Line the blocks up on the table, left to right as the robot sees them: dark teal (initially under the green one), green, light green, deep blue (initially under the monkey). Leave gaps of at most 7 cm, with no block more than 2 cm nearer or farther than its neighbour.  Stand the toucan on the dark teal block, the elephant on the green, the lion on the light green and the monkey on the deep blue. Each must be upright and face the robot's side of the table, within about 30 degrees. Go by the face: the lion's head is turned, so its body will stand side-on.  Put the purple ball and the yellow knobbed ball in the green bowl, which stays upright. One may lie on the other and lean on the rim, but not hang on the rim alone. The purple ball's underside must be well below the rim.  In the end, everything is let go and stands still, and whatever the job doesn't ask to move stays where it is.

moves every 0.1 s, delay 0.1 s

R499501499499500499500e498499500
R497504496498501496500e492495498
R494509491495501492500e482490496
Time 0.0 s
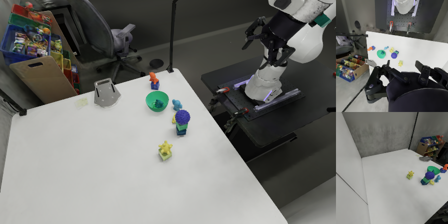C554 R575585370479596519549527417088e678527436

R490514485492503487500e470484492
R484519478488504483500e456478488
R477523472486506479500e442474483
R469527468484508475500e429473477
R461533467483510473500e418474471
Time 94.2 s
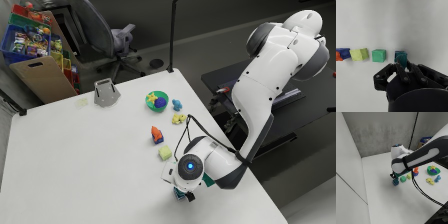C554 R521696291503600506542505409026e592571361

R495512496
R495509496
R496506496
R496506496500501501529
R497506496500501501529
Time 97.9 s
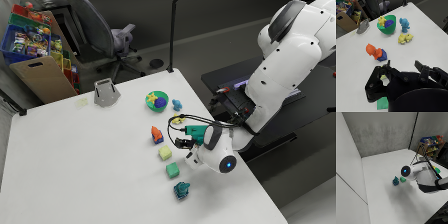C554 R525696355463568564593528525087e604557361

R517523578526457489500
R513524570523462490500
R510526562520467492500
R505527550516474494500
R500528540513479496500
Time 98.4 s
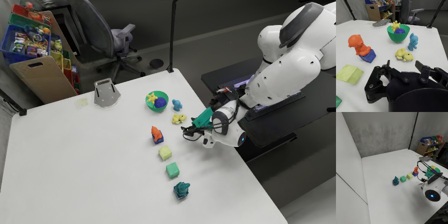C554 R530704383438553557568502573088e610560356

R496525526509486498500
R493523516505491499500
R494517507502495499500
R493512500500497500500
R493508496
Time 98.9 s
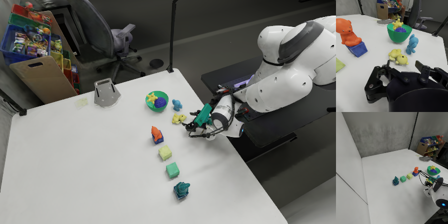C554 R531710394431549552556492582088e611568351

R494507495
R495507495
R495507496
R496506498
R497505499
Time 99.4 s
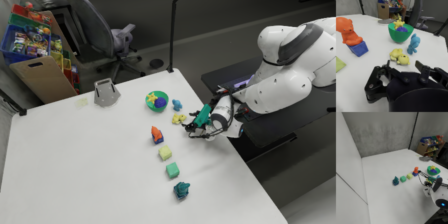C554 R529711393430550551556493583088e612570351

R498503500
hold
hold
hold
hold
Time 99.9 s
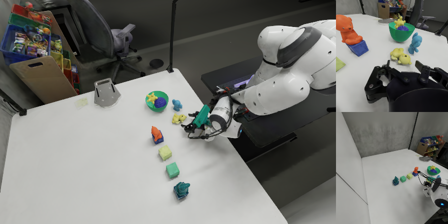C554 R529712393430550551555493583088e611572350

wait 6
R495502504502500499500
R490505508503501498500
R484510512503500498500
R480515515503500497500
R480517515502500497500
R481518514502500498500
R486514509
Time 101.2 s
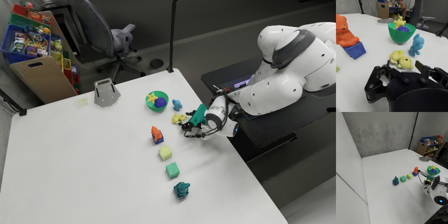C554 R524714396430549552556492583088e608574350

R491511505
R495508501
R497507500
R498506500
R498505501
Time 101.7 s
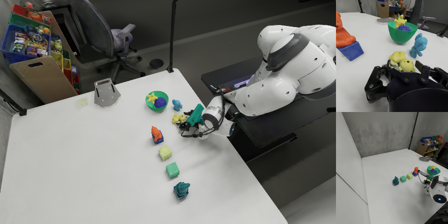C554 R522716398430549552555491583088e606577350

R499504500501500499460
R501502500501500499460
R501492499500501499460
R501481498499502499460
R498468491491509499460
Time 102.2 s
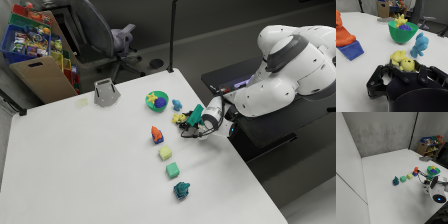C554 R521716398430549552555491583075e606576351

R497457483484515499460
R496450475475525499460
R497449470468532498490
R497452467463536497490
R497457467461537497490
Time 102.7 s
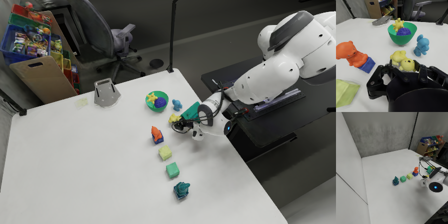C554 R516706389440561552572512568074e603564358

R499463466461536497490
R501468464461536497490
R502472462461536497490
R501474460461535497490
R499476460461535497490
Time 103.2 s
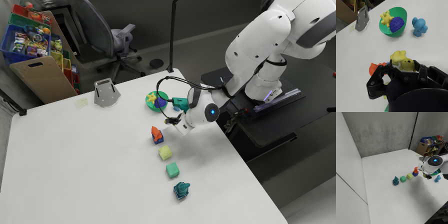C554 R510695375462584537592535515074e595547376

R498476460461534498490
R497478460461534498490
R497479460461534498490
R498483460461535498490
R499485461461536498490
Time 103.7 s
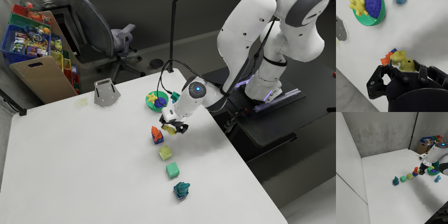C554 R504688359471596504586528457074e589542390

R499489461461536498490
R498493461461537498490
R498504462463535498490
R497515464465533498490
R499528471472527498490
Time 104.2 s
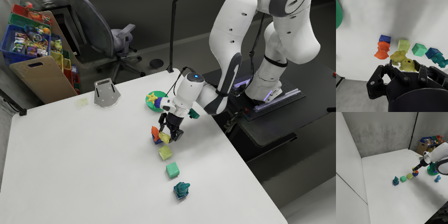C554 R499683345464589471557496418074e581545401

R500537476478521497490
R500536483486514497490
R498532487492509498490
R498521492496505498490
R499511493498503499490
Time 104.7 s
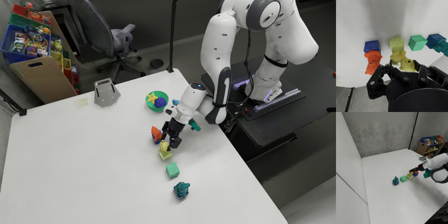C554 R499693339458581460539476411074e571558403

R500504494499502499490
R502502495
R503502496
R504503497
R504503497
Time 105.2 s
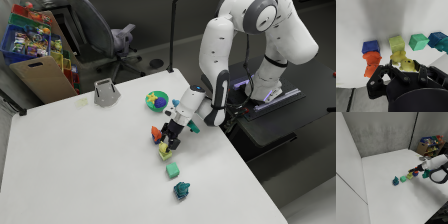C554 R498694338457580459537475411074e569560403

R504503498
R503503500
R502502501
hold
hold
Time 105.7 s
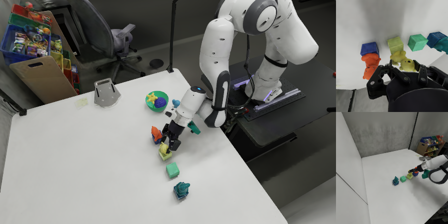C554 R499695337457581459536474410074e569561402

hold
R501503502502499499490
R502505503502498498490
R502508503
R500508502
R499507502
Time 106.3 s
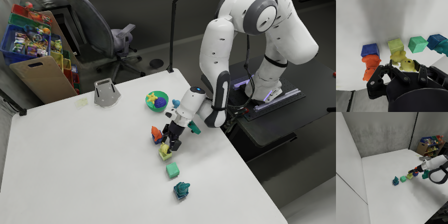C554 R500697337459582460537475411074e569561402

R498505502
R496503501
R496503501
R496502501500500501515
R496502501500500501515
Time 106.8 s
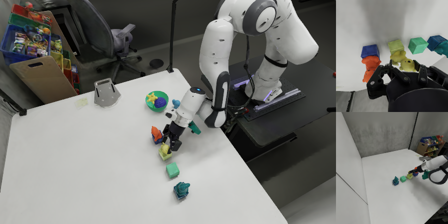C554 R500697337459582460537475411074e569561402

R497502501500500501515
R497502501500500501508
hold
hold
hold
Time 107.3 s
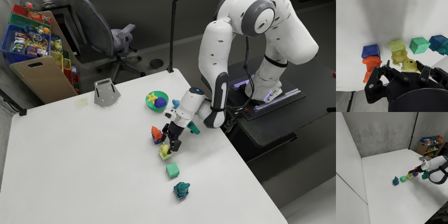C554 R499698338459582460537475410088e569562402

R501498499
R501498499
hold
hold
hold
hold
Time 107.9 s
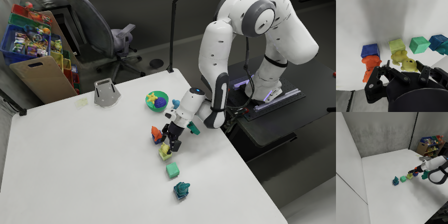C554 R499698337458582460537475411088e569562402

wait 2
R506491505
R510483509
R514474515
R517466520501501498500
R519464534502507494500
R521464546502512490500
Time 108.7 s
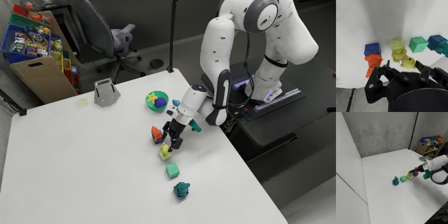C554 R500694340457581460538476411088e571558404

R526471564504520484493
R528477579505525480493
R530483588506529478488
R531486591506531477493
R531490591507532477487
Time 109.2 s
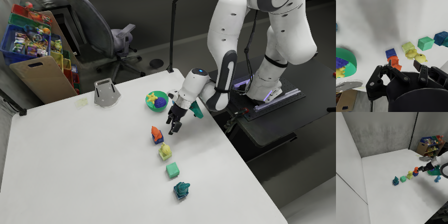C554 R505688364464590474511476404076e579544411

R531492589506533477493
R530494585506533478491
R529496582505533479500
R527500572505531480500
R525503563504528482500
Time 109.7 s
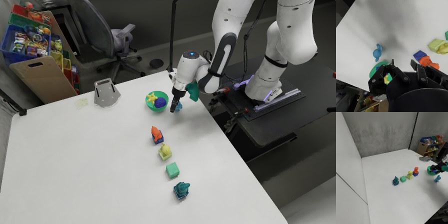C554 R513689399482598494469488406062e587535415

R521507548503524485500
R516511537501520487500
R510513521500515491500
R505516510499511493500
R502514501499507495500
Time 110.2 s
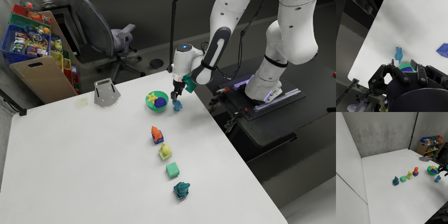C554 R519691419496600501447499415062e588534416

R501511496499505496500
R500507495499505497500
R500503495498504497500
R500502495498504498500
R501501495498504498500
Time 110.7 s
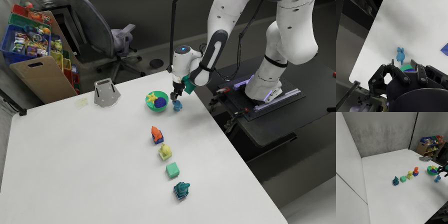C554 R519694420498600502444500417062e586536416

R501501495499503498500
R501502495
R500501496
R500501498
hold
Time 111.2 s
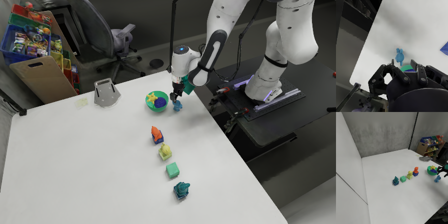C554 R519694419500600501442501419062e586537415

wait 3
R500508500
R500517500
R500526500
R498532501
R497531502
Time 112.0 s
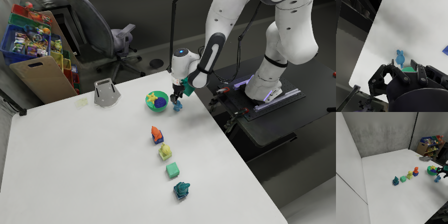C554 R520698418502600501441502419062e583539415

R496528503
R495522503
R494517503
R494510502
R495505502499498502500
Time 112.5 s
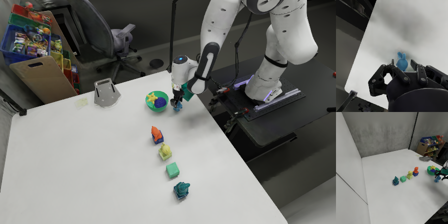C554 R521707418502600501441502419062e577545414

R495502502499498502500
R496500502499498502500
R496498502499498502460
R497497502499498502460
R498497502500498502460
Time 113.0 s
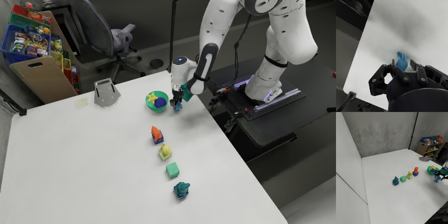C554 R520708418502600501440502420055e577546415

R499497502500497502460
R499486501500498502460
R499475499500498501468
R498456485500500501468
R499439470500502501468
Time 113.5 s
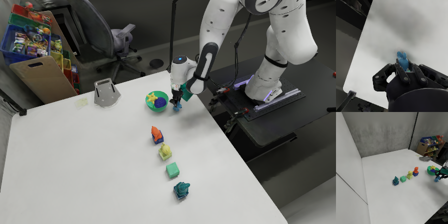C554 R519706418501600500440501420033e578545414

R501430450500506500490
R504428435500509500490
R507435425500511500490
R508443423500512500490
R507451425501512499490
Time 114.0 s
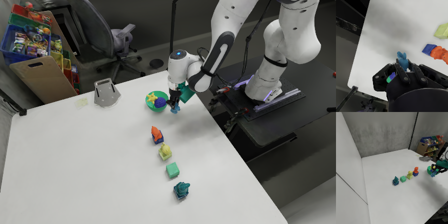C554 R515686396500600499434499425033e590534407

R502457427502513499490
R497461427502513499490
R494463427503513500490
R493468426503513500490
R491472425503514500490
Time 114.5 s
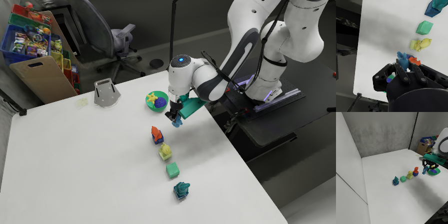C554 R515671363501600497423499436033e599531398

R489481423504514500490
R487491421504514500490
R485510422504513500490
R484526423504513500490
R484548436504511500490
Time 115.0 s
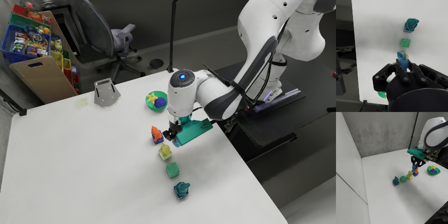C554 R515664332501600497413499450033e599536387

R485563447503509500490
R487568466503507500490
R487566478502505501490
R487550487501504501490
R489535491
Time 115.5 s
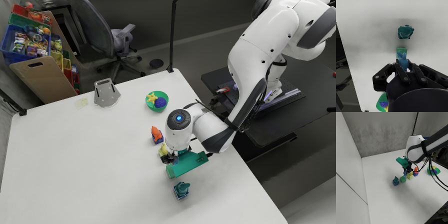C554 R513685316502600501409502458033e592552374

R491517493
R492505494
R493499496
R494497497
R496498498
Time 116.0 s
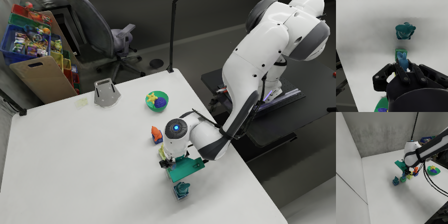C554 R512692314502600501409502459033e589559371

R496499499
R497499500
R497500500
hold
hold
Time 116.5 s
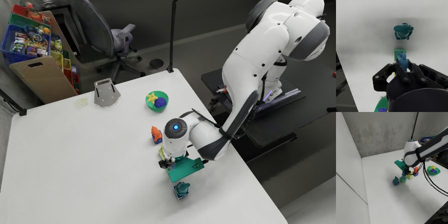C554 R511692314501600500409501460032e589559371

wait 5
R502501500499502502490
R504502499498505504490
R506506500498505503490
R508508501499504502490
R508506503
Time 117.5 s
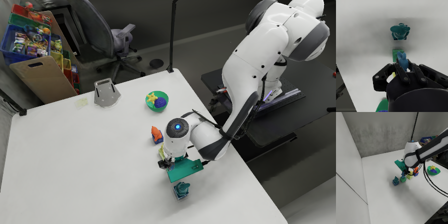C554 R510693313498600498407497463032e589559371

R507504503
R506501503
R506499503
R506499503500500500528
R506498503500500500528
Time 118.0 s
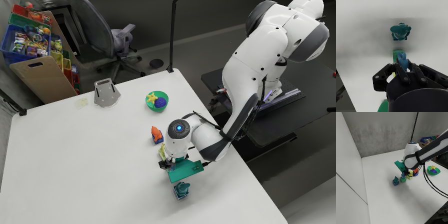C554 R510695313497600498407497464032e589560370

R506498503500500500528
R505497504500500500520
R504496503500499500511
R503495503
R502495502
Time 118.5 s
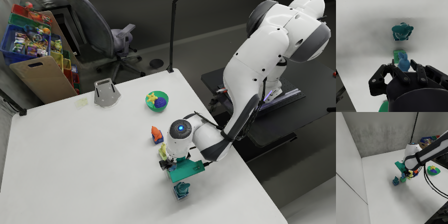C554 R511695313497600498406497465060e590559370

R501496501
hold
hold
hold
R499502500
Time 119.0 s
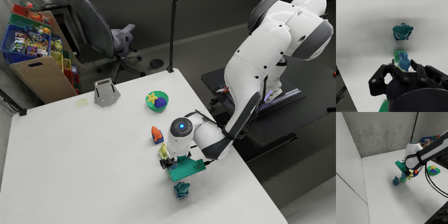C554 R512694314497600498406497465060e590558370

R499502500
R499502499
R499502499
R499502499
R499502499
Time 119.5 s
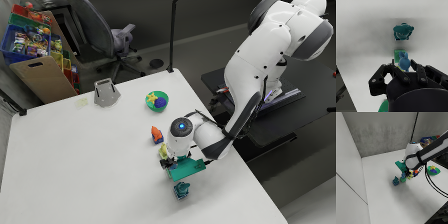C554 R512694314497600498407497464060e591557371

R499502499
R499491500
R499480500
R500463500
R502448501
R507430505
R512417509
R519412516
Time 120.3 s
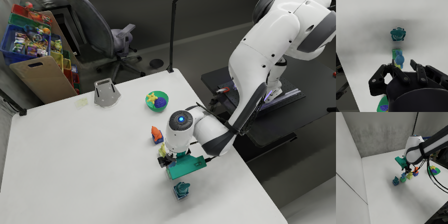C554 R510681312496600496407495464060e594551373

R525412522
R527423526
R527435527503501499500
R523453524503501500500
R519467520503502500500
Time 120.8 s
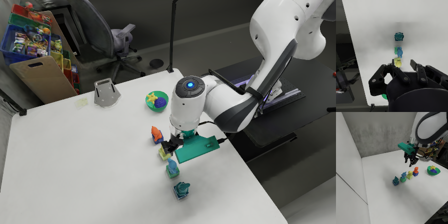C554 R515652316498600495407496463060e603536383

R513482515503502500500
R509492511504503500500
R505497509504503501500
R503498508504503501500
R502497507503503501500
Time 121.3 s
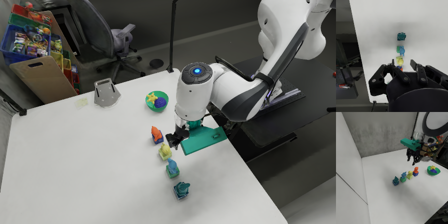C554 R519646319499600495408497462060e607531387

R501496506503503501500
R501496505502502501500
R502496504
R502497502
R501499502
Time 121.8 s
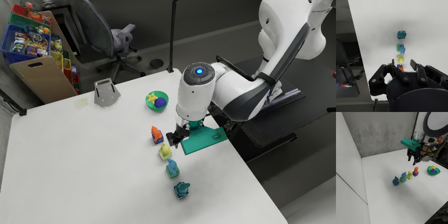C554 R519646320497600498407497464060e608531388

hold
hold
hold
hold
hold
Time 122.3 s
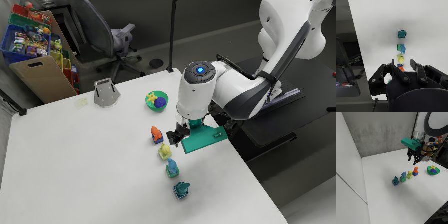C554 R520645321498600498407497464060e608530388

hold
hold
hold
hold
hold
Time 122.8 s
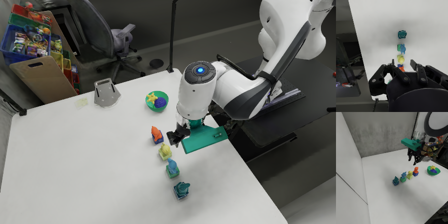C554 R520645321498600498407497464060e608530388

hold
hold
hold
hold
hold
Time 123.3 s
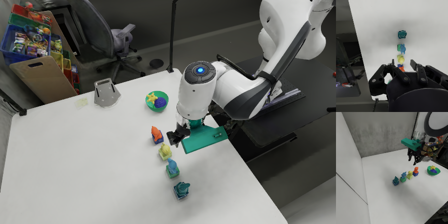C554 R520645321498600498407497464060e608530388

done
